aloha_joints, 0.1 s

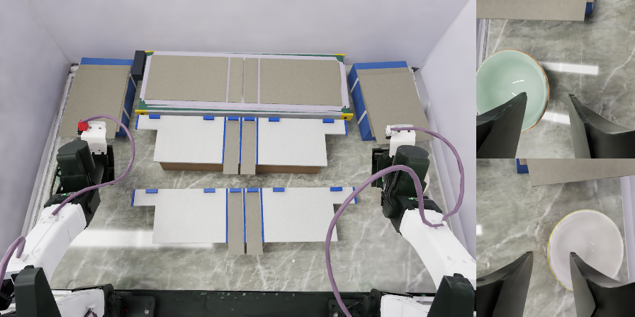R joints -6 78 36 3 9 -12, 346 -376 97, 75 -25 -62, -9 -96 27, 44. L joints 7 78 36 4 -9 12, 346 381 95, 74 25 -62, 11 -96 -26, 49. Camera 6 6 914, 41 1 -91, 2 -100 0
[0.116, 1.364, 0.624, 0.064, -0.164, 0.218, 0.57, -0.105, 1.365, 0.622, 0.060, 0.165, -0.216, 0.51]

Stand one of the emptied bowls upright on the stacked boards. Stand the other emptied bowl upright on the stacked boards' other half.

[0.130, 1.394, 0.615, 0.107, -0.150, 0.227, 0.56, -0.110, 1.394, 0.610, 0.098, 0.162, -0.221, 0.52]
